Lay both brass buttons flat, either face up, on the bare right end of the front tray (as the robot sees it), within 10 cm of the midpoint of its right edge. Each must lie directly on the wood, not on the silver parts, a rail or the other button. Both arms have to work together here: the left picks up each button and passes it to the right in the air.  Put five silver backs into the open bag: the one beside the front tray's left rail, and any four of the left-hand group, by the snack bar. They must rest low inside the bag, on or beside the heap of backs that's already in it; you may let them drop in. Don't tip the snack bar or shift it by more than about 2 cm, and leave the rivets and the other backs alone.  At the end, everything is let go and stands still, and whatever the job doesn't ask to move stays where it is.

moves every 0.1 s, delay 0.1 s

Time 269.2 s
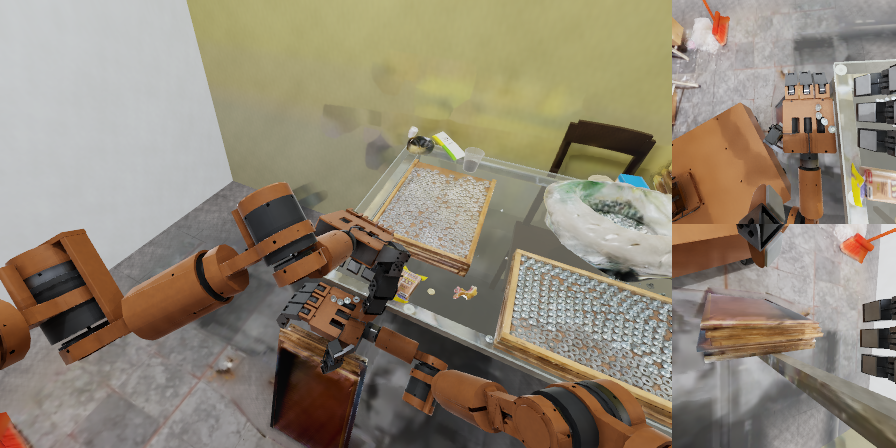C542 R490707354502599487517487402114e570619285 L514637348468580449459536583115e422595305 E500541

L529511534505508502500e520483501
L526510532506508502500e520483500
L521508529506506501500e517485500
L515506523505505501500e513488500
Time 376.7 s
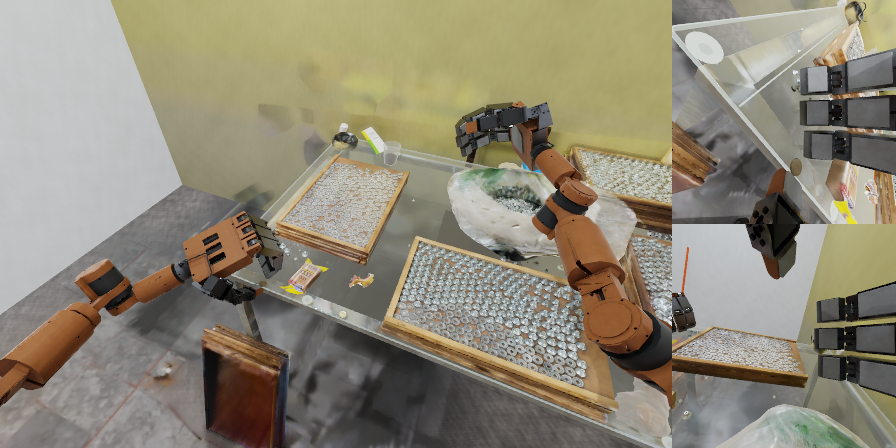C542 R584598444403524491487424437058e597603307 L453664375515598513530483594029e372622282 E500541

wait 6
L501501500
L501502499500500500495
L500502500500500500495
hold
hold
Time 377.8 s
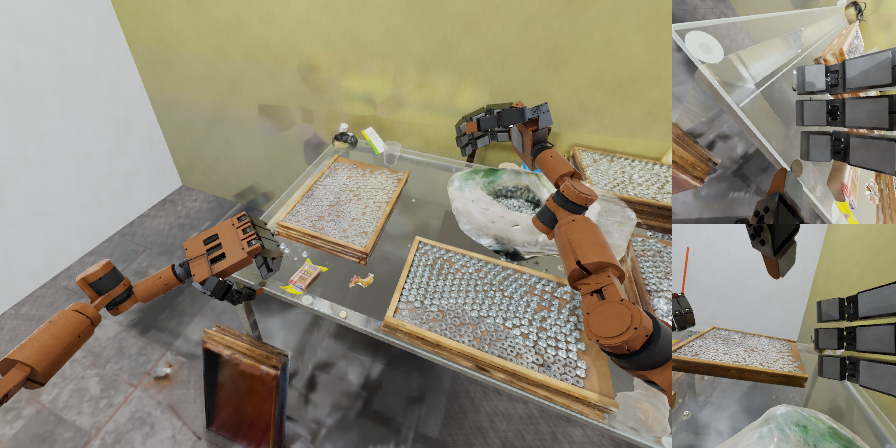C542 R584598444403524491487424437058e597603307 L453664375515598513530483594023e372622282 E500541

hold
hold
L500500499
L500501499
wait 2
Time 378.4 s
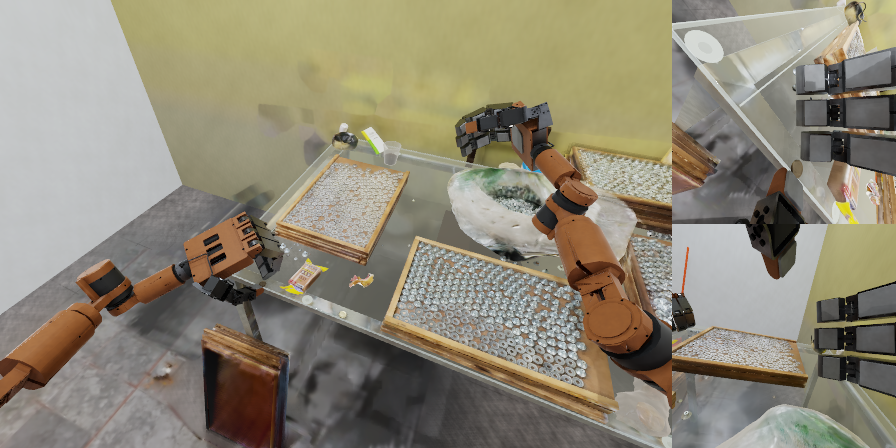C542 R584598444403524491487424437058e597603307 L453664375514598513530483594022e372622282 E500541

hold
hold
L501501499
L501501499
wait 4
L501500499500500500495
L501501499500500500495
